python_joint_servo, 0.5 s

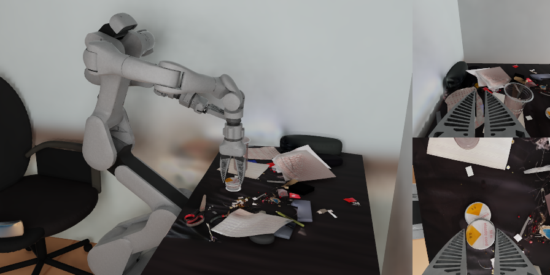R joints 15 -18 -105 -89 37 -67 46, 481 -22 55, 1 0 -100, 100 0 1, 61. L joints 141 -4 -11 -163 -9 26 1, 353 309 208, 91 12 -40, 13 -99 0, 17. Camera 967 -1665 860, -32 88 -34, 94 34 0
right.servo_j([0.265, -0.307, -1.824, -1.560, 0.643, -1.171, 0.797])
right.gripper.move(0.061)
left.servo_j([2.457, -0.069, -0.185, -2.853, -0.158, 0.455, 0.016])
left.gripper.move(0.017)

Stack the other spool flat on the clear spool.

right.servo_j([0.254, -0.216, -1.844, -1.475, 0.715, -1.158, 0.741])
right.gripper.move(0.057)
left.gripper.move(0.018)
